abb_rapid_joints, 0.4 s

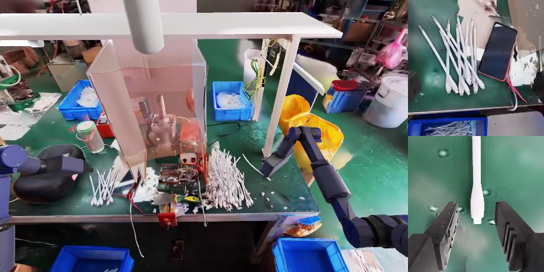R joints -47 84 86 -55 12 86 -37, 645 -319 39, 11 8 -99, 60 -80 0, 26. L joints 49 90 -94 -96 -12 102 -6, 547 459 202, 50 -21 -84, 0 -97 24, 82. Base. Camera 87 0 793, 74 -2 -67, -2 -100 0
T_ROB_R: MoveAbsJ [-46.7,84.1,86.1,-55.2,11.6,86.4,-37.3], vmax, fine, tool0;
T_ROB_R: g_MoveTo 25.8;
T_ROB_L: MoveAbsJ [48.6,89.8,-93.8,-96.5,-12.2,101.9,-6.1], vmax, fine, tool0;
T_ROB_L: g_MoveTo 82.0;
Set_base [0.0,0.0,0.0];

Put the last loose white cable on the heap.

T_ROB_R: MoveAbsJ [-46.8,84.3,86.1,-52.8,11.6,83.7,-37.8], vmax, fine, tool0;
T_ROB_R: g_MoveTo 26.3;
